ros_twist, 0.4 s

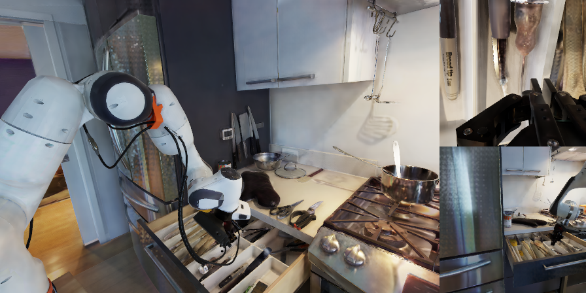R 554 -75 -74, 10 29 -95, 12 95 30, 10. Camera 1 -564 506, 75 61 -25, 62 -78 -8

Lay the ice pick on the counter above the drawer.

twist: {linear: {x: -0.003, y: 0.003, z: -0.057}, angular: {x: 0.01, y: 0.00, z: 0.00}}
gripper: {position: 0.010}
